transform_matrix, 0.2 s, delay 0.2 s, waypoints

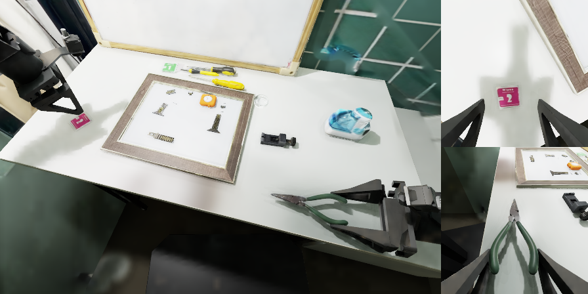R 289 -184 34, 25 85 -47, 96 -27 1, 55. L 522 354 63, 11 -16 -98, -78 -62 1, 62. Base. Camera 216 25 393, 49 0 -87, -1 -100 0
right matrix: 0.116 0.962 0.248 0.289 0.452 -0.274 0.849 -0.184 0.884 0.014 -0.467 0.034; gripper: 0.055
left matrix: 0.614 -0.781 0.112 0.522 -0.765 -0.624 -0.159 0.354 0.194 0.012 -0.981 0.063; gripper: 0.062
base: 0.000 0.000 0.000

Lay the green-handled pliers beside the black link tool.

right matrix: 0.127 0.962 0.242 0.289 0.453 -0.274 0.849 -0.185 0.882 0.002 -0.471 0.028; gripper: 0.015
left matrix: 0.650 -0.750 0.127 0.526 -0.737 -0.662 -0.135 0.360 0.185 -0.006 -0.983 0.062; gripper: 0.063
base: 0.000 0.000 0.001
